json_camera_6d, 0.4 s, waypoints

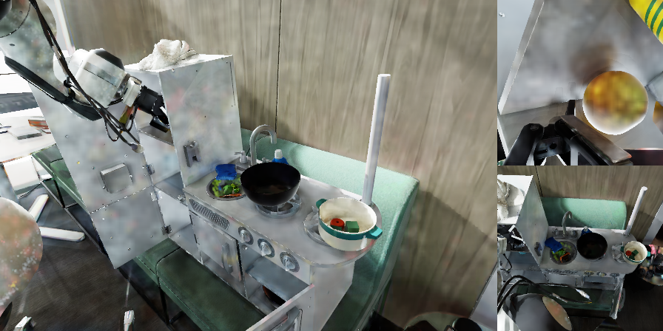R -214 -151 924, 77 39 50, 11 -85 51, 78. Camera 880, 0 -90 -43
{"arm": {"position": [-0.214, -0.151, 0.924], "rotation": [-0.625, 0.340, 0.703, 0.109, -0.853, 0.510], "gripper": 0.078}}

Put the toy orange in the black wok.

{"arm": {"position": [-0.198, -0.147, 0.936], "rotation": [-0.619, 0.339, 0.708, 0.106, -0.858, 0.503], "gripper": 0.078}}
